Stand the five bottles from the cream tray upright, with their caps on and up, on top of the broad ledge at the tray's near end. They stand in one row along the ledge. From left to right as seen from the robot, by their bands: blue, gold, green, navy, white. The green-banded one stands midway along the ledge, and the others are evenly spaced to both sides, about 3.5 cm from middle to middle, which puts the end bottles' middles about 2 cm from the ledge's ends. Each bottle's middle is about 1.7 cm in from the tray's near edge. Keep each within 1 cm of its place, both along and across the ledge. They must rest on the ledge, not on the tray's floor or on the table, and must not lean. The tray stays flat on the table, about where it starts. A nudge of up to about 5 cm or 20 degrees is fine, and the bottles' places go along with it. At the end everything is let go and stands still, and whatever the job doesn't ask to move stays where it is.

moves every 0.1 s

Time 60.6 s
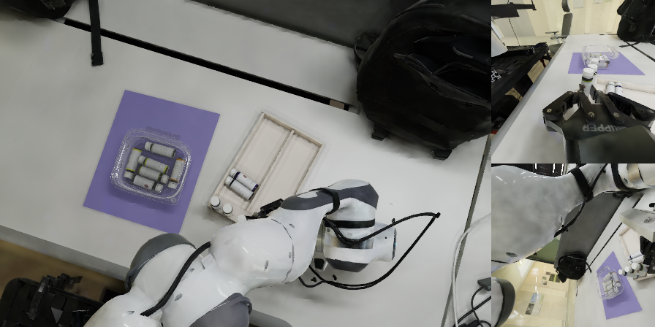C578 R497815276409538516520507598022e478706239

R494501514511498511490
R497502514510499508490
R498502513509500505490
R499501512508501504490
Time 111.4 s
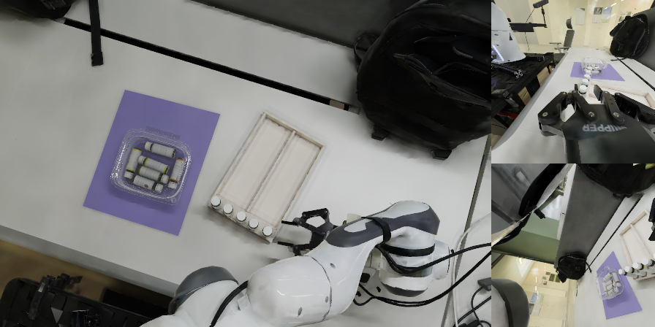C578 R518801269406529518519500598043e491718225

hold
hold
hold
hold
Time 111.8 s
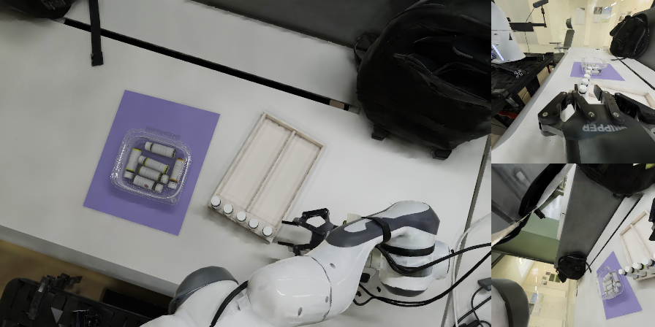C578 R518801269406529518519500598043e491718225

hold
hold
hold
hold
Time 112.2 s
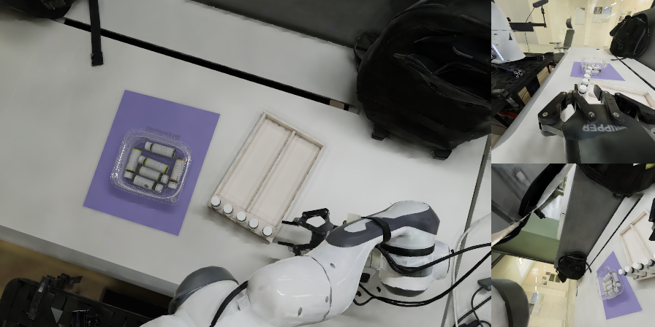C578 R518801269406529518519500598043e491718225

done
